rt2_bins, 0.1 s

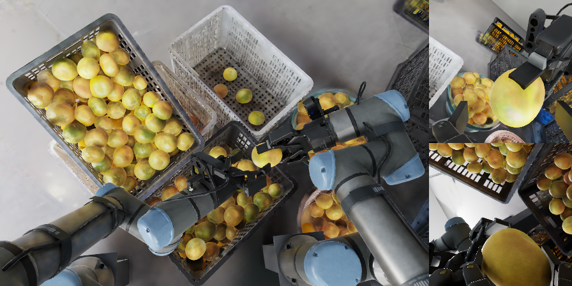R 277 -185 606, -16 85 -50, -29 -52 -80, 61. L 268 -161 608, 50 -81 -31, -55 -57 61, 88. Camera 93 5 1332, 30 -9 -95, -10 -99 6

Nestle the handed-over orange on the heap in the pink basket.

0 128 126 131 128 128 128 194 127 130 130 128 128 128 0
